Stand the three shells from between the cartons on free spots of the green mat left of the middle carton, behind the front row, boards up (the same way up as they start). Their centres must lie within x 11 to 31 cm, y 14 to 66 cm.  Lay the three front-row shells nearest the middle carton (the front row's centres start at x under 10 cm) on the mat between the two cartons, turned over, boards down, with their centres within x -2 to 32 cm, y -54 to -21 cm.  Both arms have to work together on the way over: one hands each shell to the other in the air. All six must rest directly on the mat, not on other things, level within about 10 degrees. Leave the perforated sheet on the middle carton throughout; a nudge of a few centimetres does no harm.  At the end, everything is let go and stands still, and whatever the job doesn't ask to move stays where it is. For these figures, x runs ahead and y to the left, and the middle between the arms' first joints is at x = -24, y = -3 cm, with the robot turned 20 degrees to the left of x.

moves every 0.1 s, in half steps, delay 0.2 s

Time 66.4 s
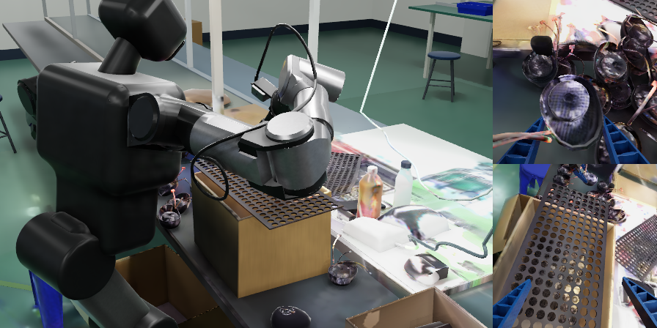C523 R517628578476570568574468560100e520594469 L459694708568559543554500416061e362633642

L490506503
hold
hold
hold
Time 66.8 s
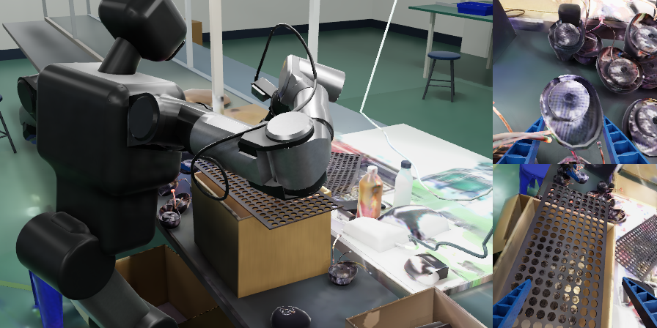C523 R517628578476570568574468560100e520594469 L450700710564561547560499420061e358633640

L502518504
L507538507
L508546503
L510542503
L510536503
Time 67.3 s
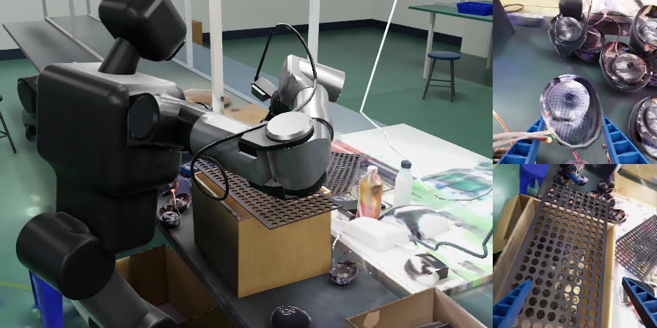C523 R517628578476570568574468560100e520594469 L451705712564561547559500420061e361635640

L508532503
L506516503500500500519
L504506500500500500519
L502500498500500500516
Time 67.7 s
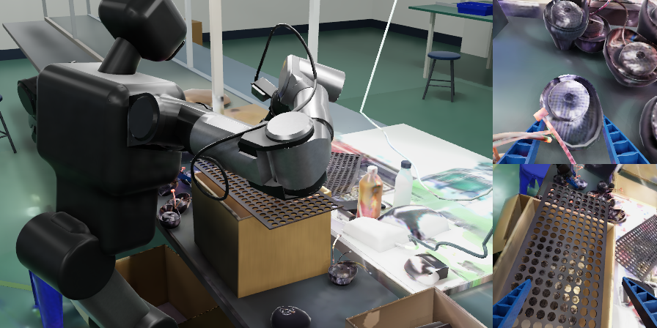C523 R517628578476570568574468560100e520594469 L452711712564561547559500420061e365636641

hold
hold
hold
hold
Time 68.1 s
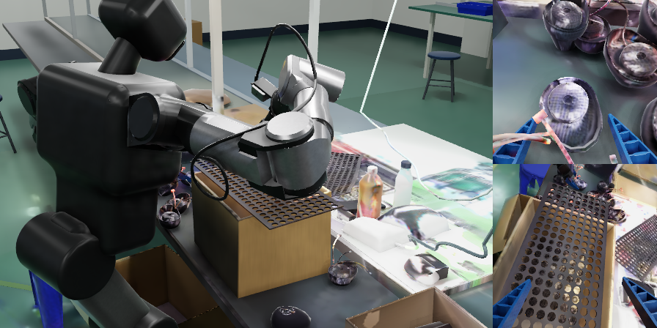C523 R517628578476570568574468560100e520594469 L452711713564561547559500420078e365636641

L491478493
L482452486
L474438487502500500522
L472440485502500500522
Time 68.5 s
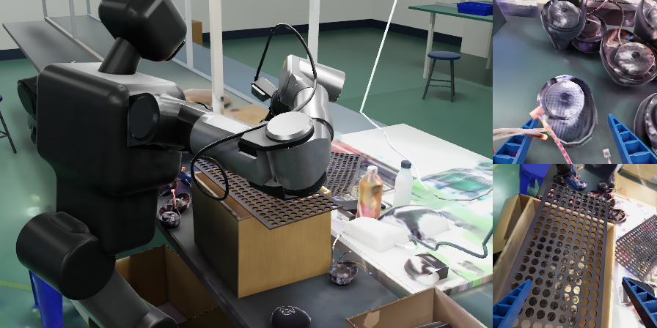C523 R517628578476570568574468560100e520594469 L452709711564561547559499420078e363636640

L483466492500500502512
L492490501
L498498502
hold
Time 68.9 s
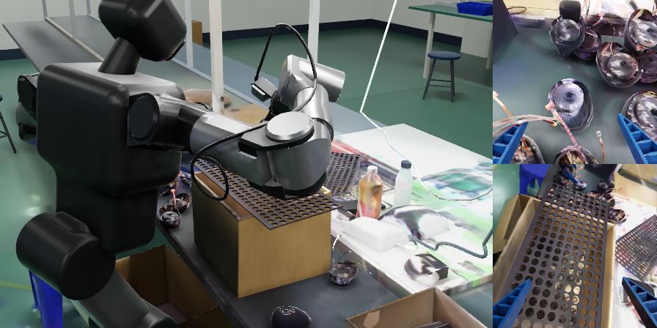C523 R517628578476570568574468560100e520594469 L448700709564561547560499420100e355632638

hold
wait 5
L509500487498502500500e500498502
L529498454491508505500e503490510
L544496412481516512500e507476521
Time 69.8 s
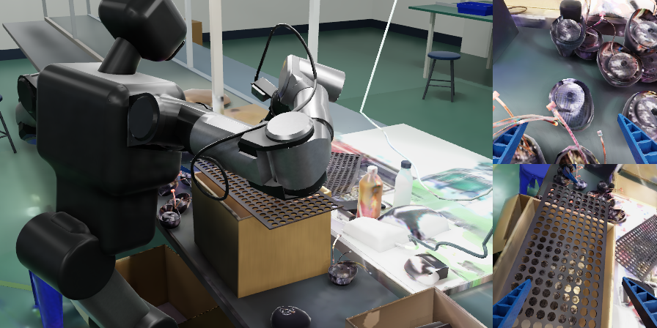C523 R517628578476570568574468560100e520594469 L448699708564562547559499420100e356632639

L546490378476520521500e509464529
L525494358475520529500e510456533
L497496357480518535500e510452531
L465498371484514538500e509450527
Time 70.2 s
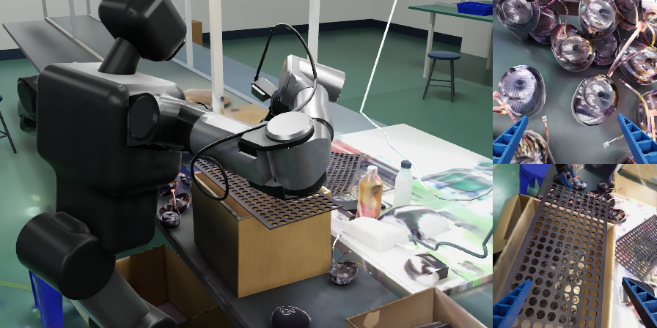C523 R517628578476570568574468560100e520594469 L455699685558577527550493414100e357625643

L449494393492510537500e507454523
L446492422496506531500e506464515
L465494456498504518500e503478510
L486498486501502508500e500490504
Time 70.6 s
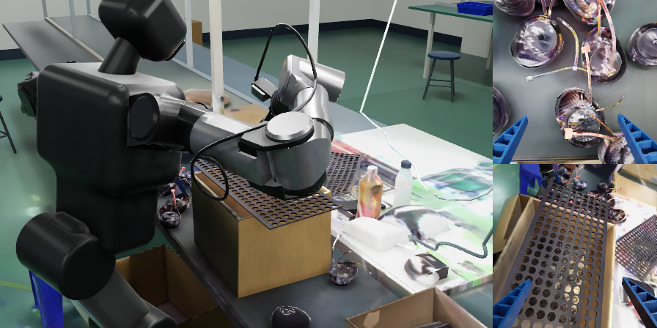C523 R517628578476570568574468560100e520594469 L446698662537591517546498411100e358617648

hold
hold
hold
hold
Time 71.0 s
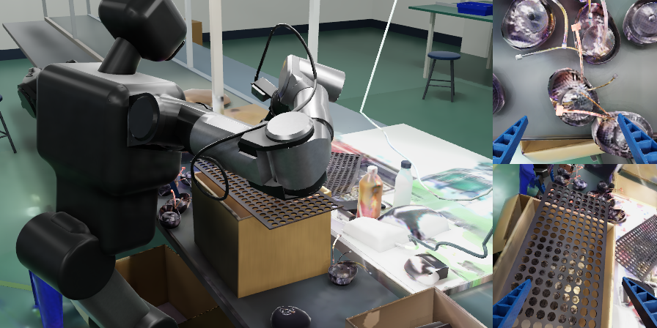C523 R517628578476570568574468560100e520594469 L444698660534593517545500411100e359615649

L506524503500500500489
L515548508500500500489
L517558508498500500494
L519554508
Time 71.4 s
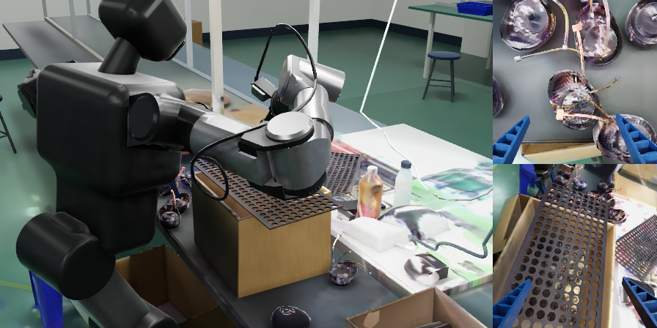C523 R517628578476570568574468560100e520594469 L445701661534592518545501411093e360617649

L517546508
L515538504
L508520503500500500460
L504506500500500500460
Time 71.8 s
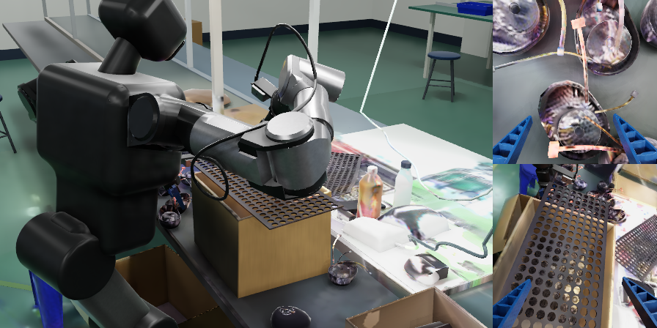C523 R517628578476570568574468560100e520594469 L448711663534593517545500411090e364624648

L502500502500500498460
L502502500500500498460
L500502500500500500460
L498502500500500500460
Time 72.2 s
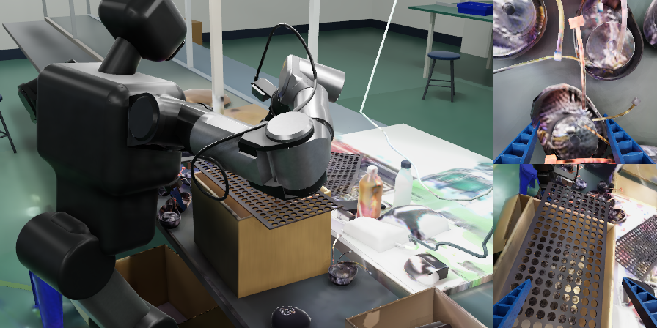C523 R517628578476570568574468560100e520594469 L449713663534592517545500411068e365626647

L500482500
L500464500
L511438507502500496490
L522422512501500490490
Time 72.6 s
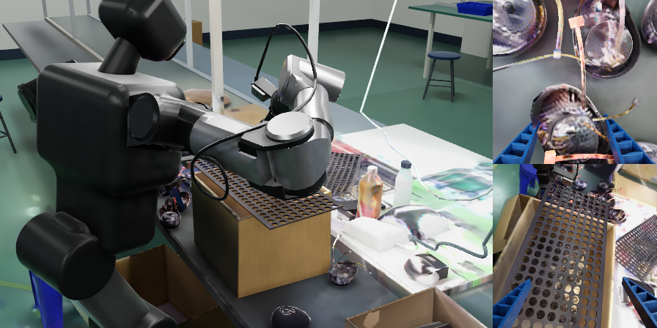C523 R517628578476570568574468560100e520594469 L449710663534593516545499411068e364624648

L545412523499500478490
L562408531498502468490
L571406536498502464490
L571410538498500462490
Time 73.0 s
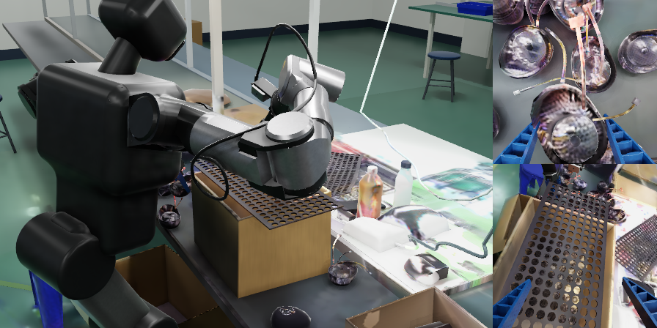C523 R517628578476570568574468560100e520594469 L457693666547587515543491410068e362618650

L573410540498498462490
L571412538496498462490
L573410538498500462490
L575410535498500462490
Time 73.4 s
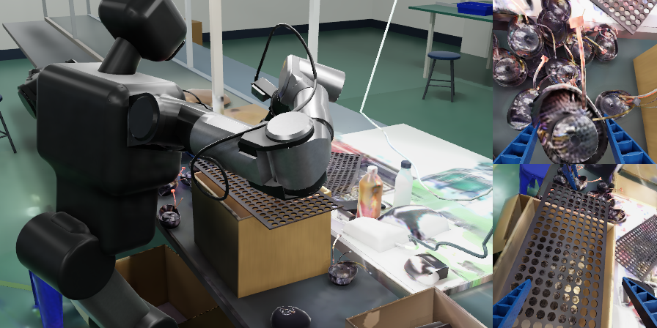C523 R517628578476570568574468560100e520594469 L472675673569572512539478411068e362615650

L575410535496500462490
L575410535495500460490
L573410536495500460490
L570412532496500462490
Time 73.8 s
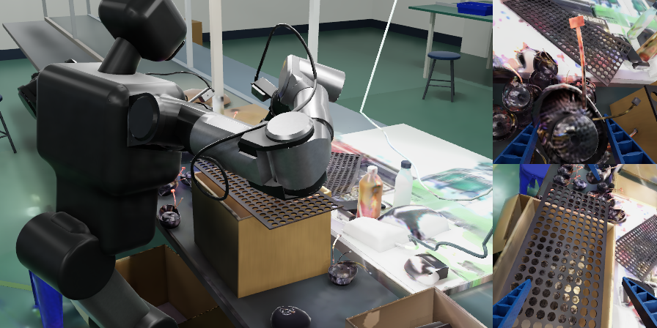C523 R517628578476570568574468560100e520594469 L485660679584554510532467411068e365617651

L560424529496498468490
L549436524497498474490
L528464513498500486490
L511484505
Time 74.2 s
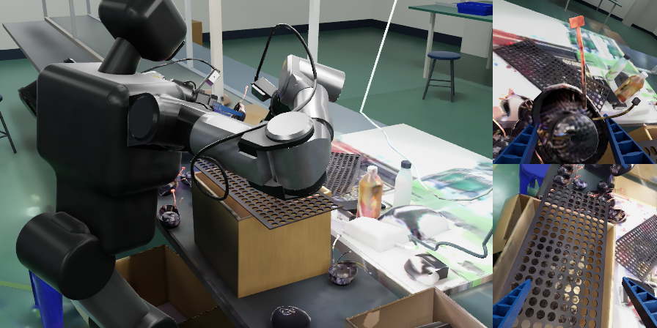C523 R517628578476570568574468560100e520594469 L498644685594532509523458412068e372623651

hold
hold
hold
hold
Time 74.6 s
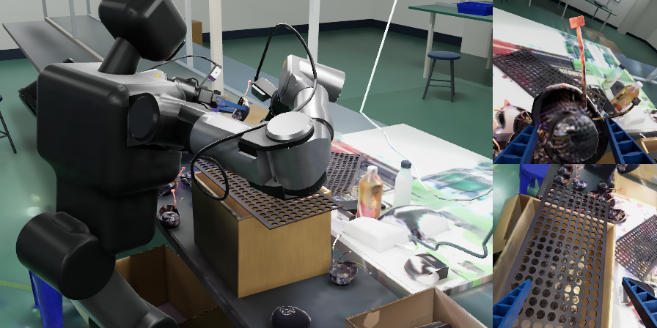C523 R517628578476570568574468560100e520594469 L500641686595529509521457412068e375625651

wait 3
R494500501501504506500e500502498
R479502507503510524500e495512495
R457500513506518550500e491528491
R444498519507528574500e484542486
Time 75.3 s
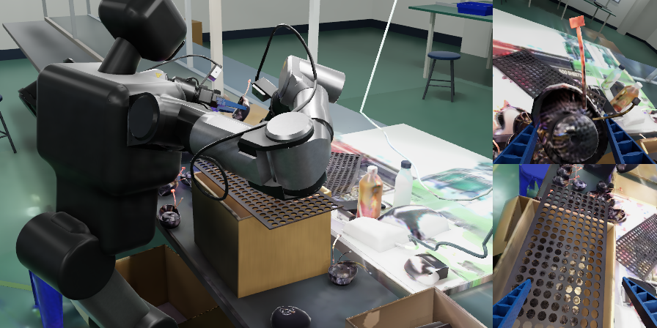C523 R516628578474568569576471558100e520595469 L500641686595528509521457412068e375625651

R443490525507536590500e478552481
R451482526507542606500e469558479
R467474526504546618500e461562476
R489472525501548625500e457562477
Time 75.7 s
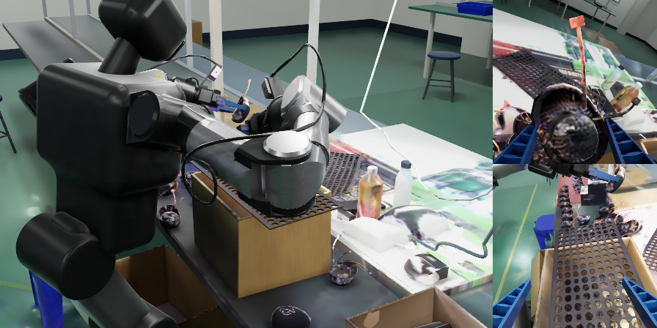C523 R505626583459544580591517537100e516603466 L500641686595528509521457412068e375625651

R511474523501546627500e451560478
R530484515499544625500e447556480
R545500507498540619500e448548482
R549512502498534605500e450540486
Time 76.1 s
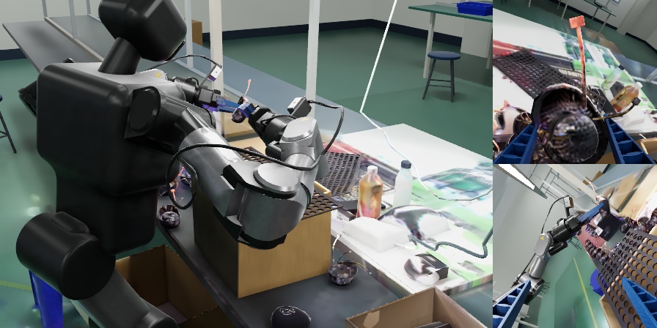C523 R504619589467506594549587511100e508614462 L500641686595528509521457412068e375624651

R544522499498526589500e456534489
R532520496500520566500e465524492
R518516498501512540500e477514495
R504506500500504516500e490506497
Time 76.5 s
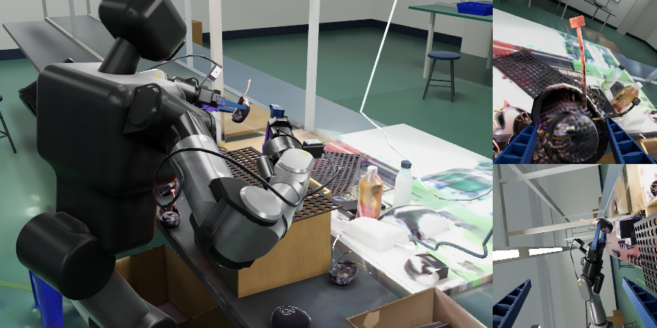C523 R514621589491492599481598506100e499622459 L500641686595528509521457412068e375624651

hold
hold
hold
hold
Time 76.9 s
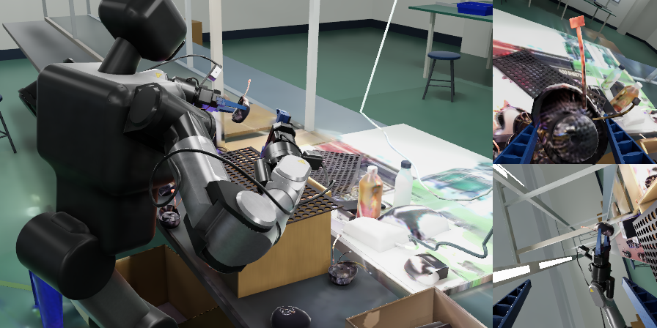C523 R516622589495491600469595507100e496624459 L500641686595528509521457412068e376625651

L524498449494510497490e512510499
L577482318476538487490e541532491
L612450169459568475490e576554481
L569460264474548483490e555536485
L535436248474554483490e560534481
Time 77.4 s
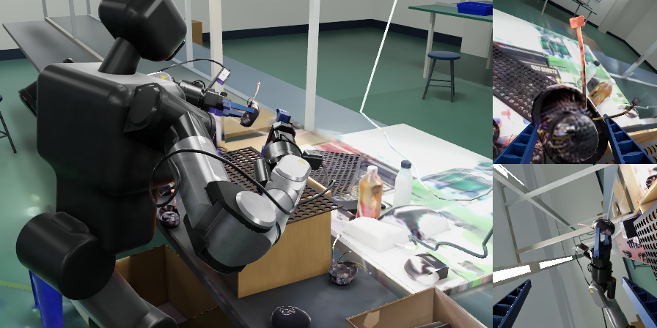C523 R516622589495491599470595507100e496624459 L510637661597521489502446416068e381628650

L511410203465566480490e575538473
L498434283476548487490e554526480
L488464397489524493490e525512489
L492484453496510496490e511506495
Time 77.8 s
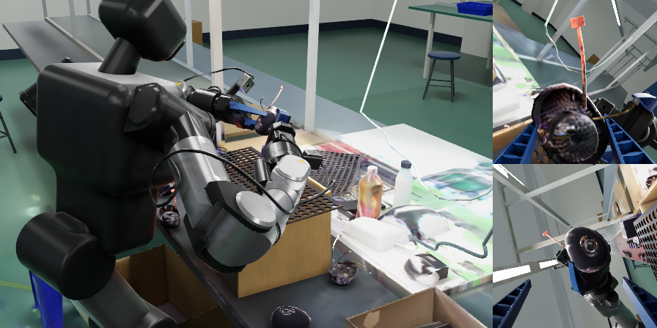C523 R516622589495491599469595507100e496624459 L517622603584501446461431439068e394636645

L497494474498506498490
L500502502
hold
hold
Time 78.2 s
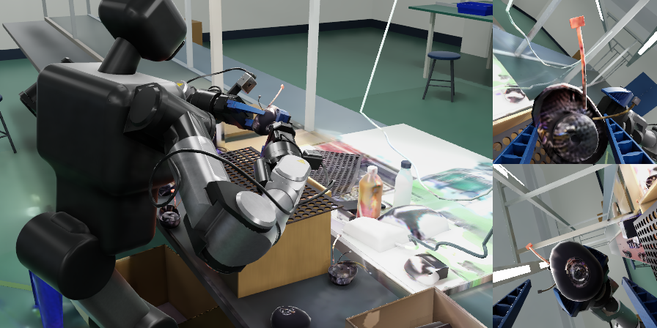C523 R516622589495491599469595507100e496624459 L516620597581498442457431442068e397638644

hold
R500498514e509506509
R497494545502500500500e538514528
R492492567e560514545
R489494558e553506540
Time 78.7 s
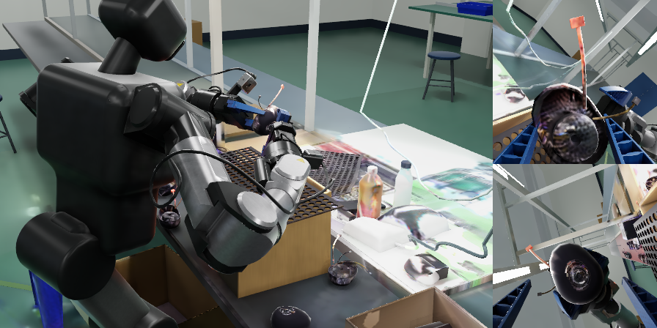C523 R516622591496491600470595507100e498624460 L516620597581498442457430442068e397638644

R493498529e527502521
R497502508
hold
hold
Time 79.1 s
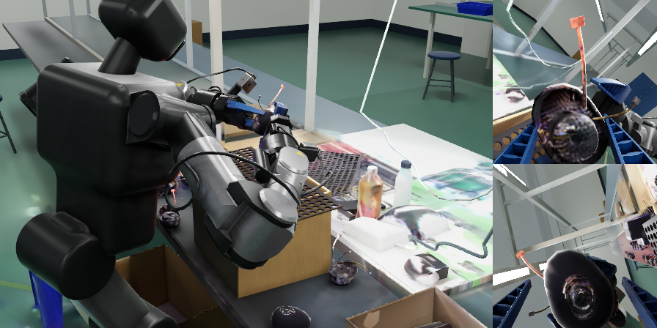C523 R515621600495490599470595508100e506626466 L516620597581498442457430442068e397638644

hold
R500502500498500500460
R500500500498500500460
R500500500500500500460
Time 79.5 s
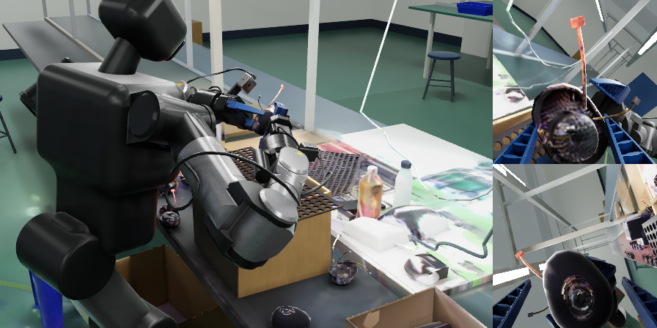C523 R515621600495490599470595508094e506626466 L516620597581498442457430442068e397638644

R500498500500500500460
R500498500500500500460
R500500500500500500460
hold
